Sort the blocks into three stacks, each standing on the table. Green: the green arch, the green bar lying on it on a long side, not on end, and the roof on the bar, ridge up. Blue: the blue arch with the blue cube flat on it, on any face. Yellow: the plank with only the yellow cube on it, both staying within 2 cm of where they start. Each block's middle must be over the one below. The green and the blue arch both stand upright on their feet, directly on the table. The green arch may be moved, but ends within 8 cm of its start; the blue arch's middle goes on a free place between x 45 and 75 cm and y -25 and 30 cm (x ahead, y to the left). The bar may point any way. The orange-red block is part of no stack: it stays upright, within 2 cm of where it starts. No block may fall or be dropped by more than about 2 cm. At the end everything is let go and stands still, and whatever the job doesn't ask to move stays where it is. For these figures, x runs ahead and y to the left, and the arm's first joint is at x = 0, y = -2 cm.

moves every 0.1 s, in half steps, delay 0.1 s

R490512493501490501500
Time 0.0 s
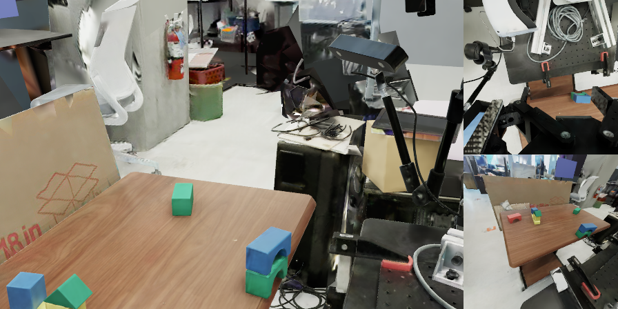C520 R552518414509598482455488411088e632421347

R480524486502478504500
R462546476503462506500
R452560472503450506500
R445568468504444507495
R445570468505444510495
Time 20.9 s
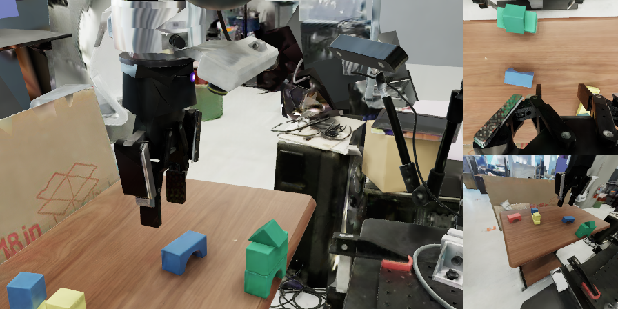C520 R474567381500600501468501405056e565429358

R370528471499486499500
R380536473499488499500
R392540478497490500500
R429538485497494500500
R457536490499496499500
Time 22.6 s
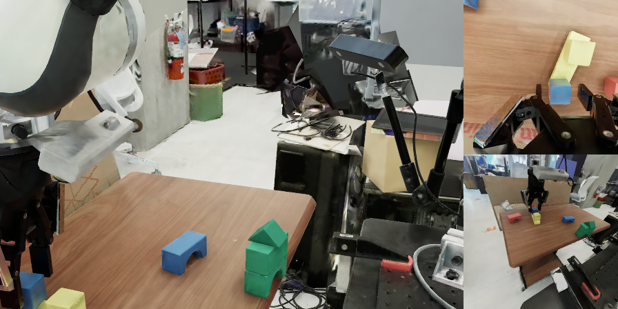C520 R442585373500600500481500402056e539453356

R496508499499498501460
R497504500499498501460
R497500500499500501460
R499500499500500500460
R500500497500500500464
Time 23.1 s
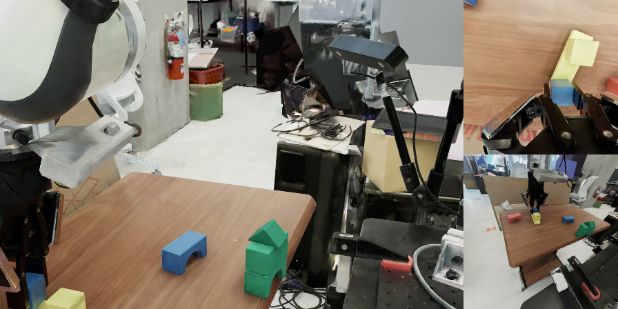C520 R441586373500600500482500402032e539454357

R499500499500500500471
R500500500500500500471
R500500500500500500471
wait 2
R503478503
R504458504
R538440524500510500490
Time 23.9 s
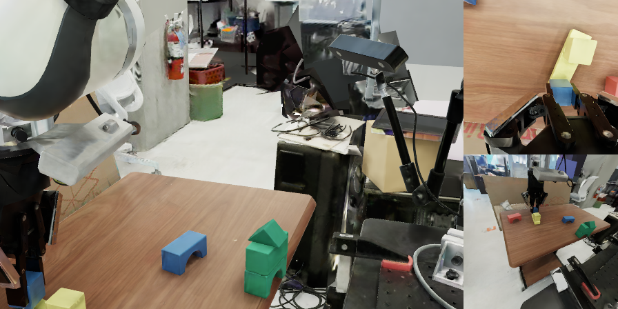C520 R441584373500600500482500402029e540452357

R568440542500516500490
R597460561500520500490
R601476565500524500490
R604498568500524500490
R602506566501524501490
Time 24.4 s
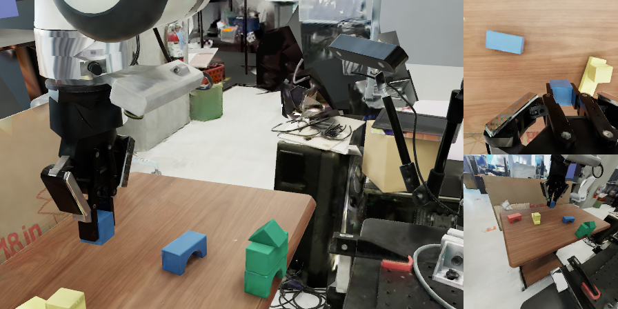C520 R461573387501600500464500407029e552438360

R589516557501520501490
R575522546500516500490
R548526528499512501490
R532526522500508503490
R514524508
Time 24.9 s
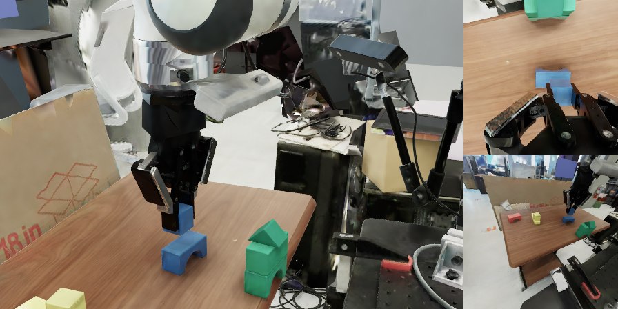C520 R480578400500600500450500414029e558434364

R504524501
R497518497
R497512500
R497506500
hold
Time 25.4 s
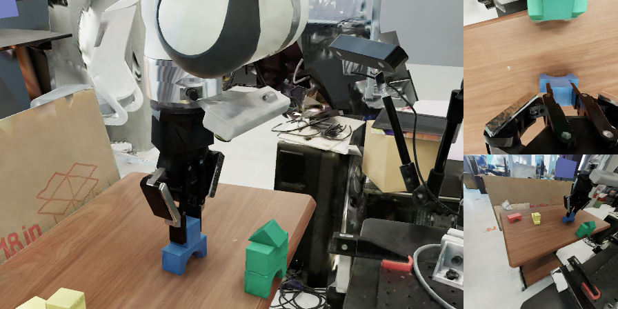C520 R482583400500600500449500414029e557435364

hold
hold
R500502500500500500527
R500502500500500500527
R500500500500500500527
R500498500500500500520
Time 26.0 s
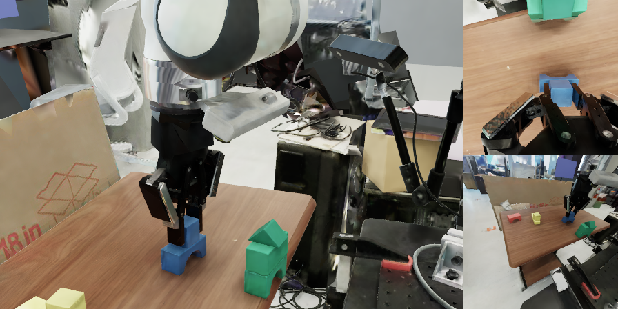C520 R481583400500600500449500414040e557435364

R500472500499500499512
R501450499
R511416497500500500532
R522406494501500499532
R528424491501500499532
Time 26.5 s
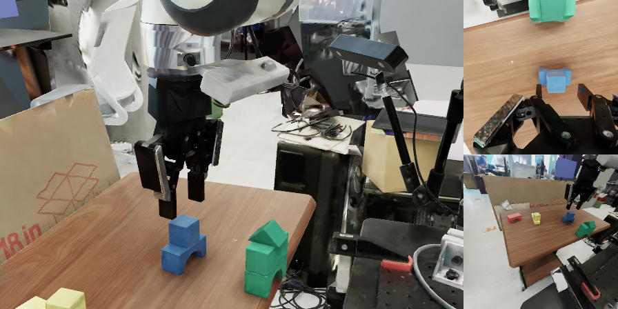C520 R482571400499600499449499414060e563430364

R521446495501500499524
R511480500501500499516
R506496500501500499507
hold
hold
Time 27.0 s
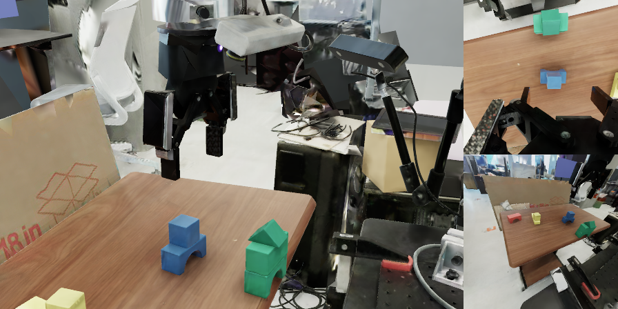C520 R485562399500600500449500414088e573425363

hold
hold
hold
hold
hold
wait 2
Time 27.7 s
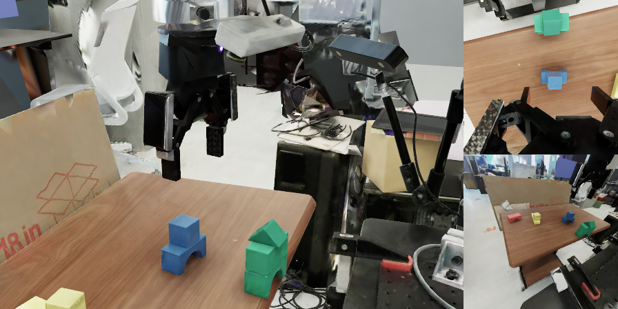C520 R485562399500600500449500414088e573425363

hold
hold
hold
hold
hold
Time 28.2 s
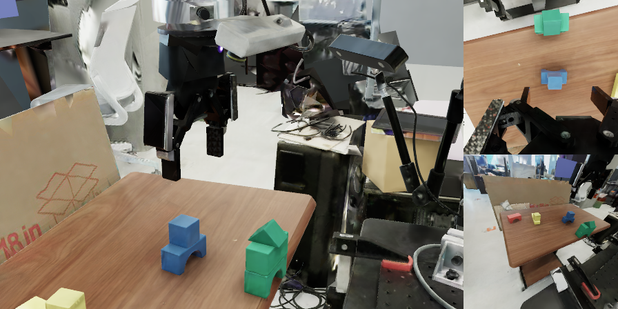C520 R485562399500600500449500414088e573425363

hold
hold
hold
hold
hold
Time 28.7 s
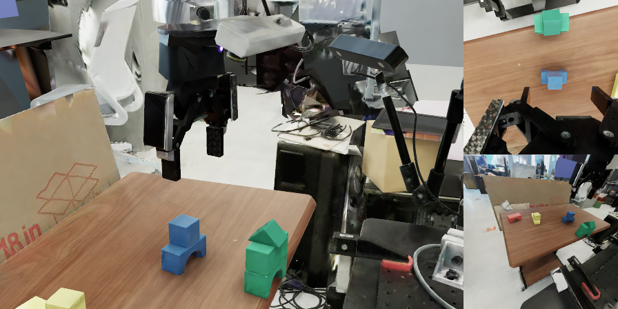C520 R485562399500600500449500414088e573425363

done
